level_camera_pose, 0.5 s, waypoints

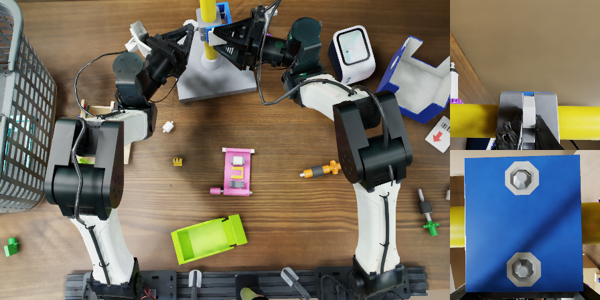R -14 721 470, -97 -1 25, -1 100 -3, 52. L -83 723 491, 56 0 83, 0 -100 1, 8. Camera 903, 0 96 29, 100 0 0
R496680367403499525499600497052 L479681373556500583500400501008

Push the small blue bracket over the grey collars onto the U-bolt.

R494681366403500525500600500011 L482681372558501582500400501000
